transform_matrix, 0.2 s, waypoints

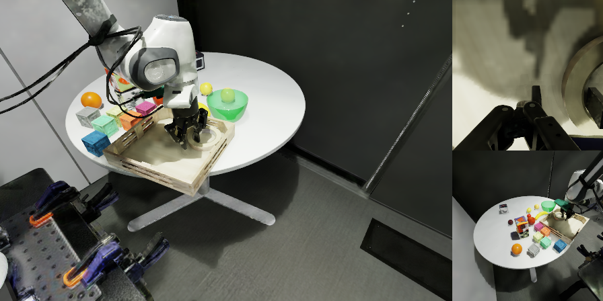R 539 18 32, -1 -1 -100, 99 -12 0, 49. Camera 205 -412 490, 56 48 -68, 64 -77 -1
matrix: 0.115 0.993 -0.006 0.539 0.993 -0.115 -0.011 0.018 -0.012 -0.005 -1.000 0.032; gripper: 0.049

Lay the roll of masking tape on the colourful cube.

matrix: 0.108 0.994 0.001 0.547 0.994 -0.108 0.000 0.020 0.000 0.001 -1.000 0.024; gripper: 0.048
